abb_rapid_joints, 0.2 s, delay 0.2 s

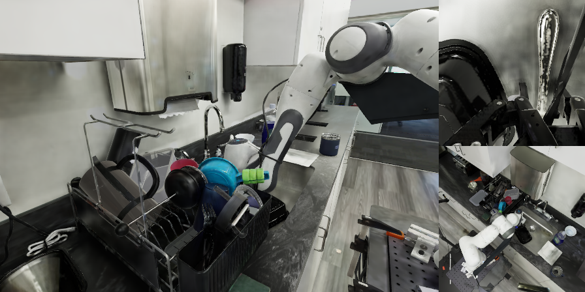R joints -20 58 16 -104 -34 159 58, 605 2 -130, 3 4 -100, 63 78 6, 35. Camera 256 568 437, 54 -77 -34, -82 -57 -1
MoveAbsJ [-20.0,58.3,16.5,-104.5,-33.6,159.5,57.7], vmax, fine, tool0;
g_MoveTo 35.1;

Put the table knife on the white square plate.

MoveAbsJ [-19.9,59.3,16.2,-103.9,-33.9,160.4,57.9], vmax, fine, tool0;
g_MoveTo 0.0;
